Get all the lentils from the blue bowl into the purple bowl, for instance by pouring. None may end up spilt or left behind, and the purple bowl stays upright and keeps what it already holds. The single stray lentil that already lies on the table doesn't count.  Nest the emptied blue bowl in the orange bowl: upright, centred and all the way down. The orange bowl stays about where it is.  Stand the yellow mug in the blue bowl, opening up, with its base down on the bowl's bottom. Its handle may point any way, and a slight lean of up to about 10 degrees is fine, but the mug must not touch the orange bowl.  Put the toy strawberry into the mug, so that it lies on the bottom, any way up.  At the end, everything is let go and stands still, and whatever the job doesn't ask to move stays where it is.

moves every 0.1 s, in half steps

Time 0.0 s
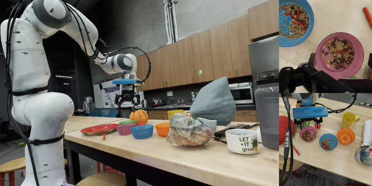C499 R479526466483597482405489529087e421424386

R511502487504506500460
R523504475510512498460
R542508454518524495460
R556510438525532494460
R546506442525530494469
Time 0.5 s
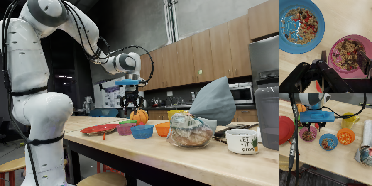C499 R486527460483598488408489538050e421424383

R545504439528532493479
R545504439530532492488
R538504449528528493500
R540506444528530493500
R546506442529532494500
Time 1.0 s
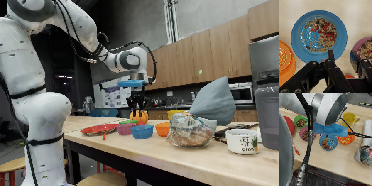C499 R496529448486599504417486553034e417424374

R539506450526526492500
R544506446528528493500
R542506449526528492500
R543504452526526492500
R529502467520518494500
